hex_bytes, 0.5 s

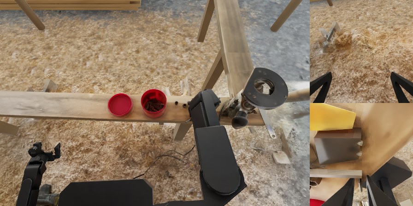R 163 719 247, -18 98 -9, 47 1 -88, 20. L -637 933 158, -13 56 82, 99 14 6, 99. Base. Camera 732, -2 91 41, 100 3 0

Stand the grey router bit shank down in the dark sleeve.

81B7FF7FB81A80A810FFF8008008008008008000228008007F9
